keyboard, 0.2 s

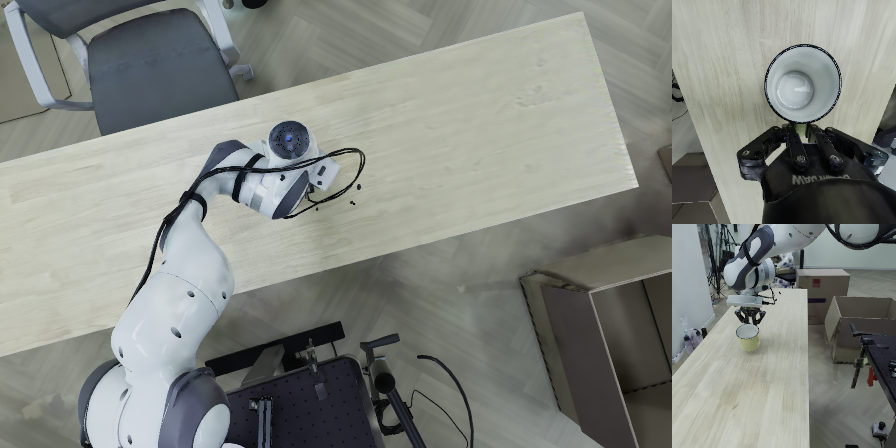R -76 1010 179, 0 100 2, -24 -2 97, 17. Camera 1097, 0 100 4, 100 0 0

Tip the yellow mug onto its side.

> a21 r14 s10 i2 e3 l13 x17
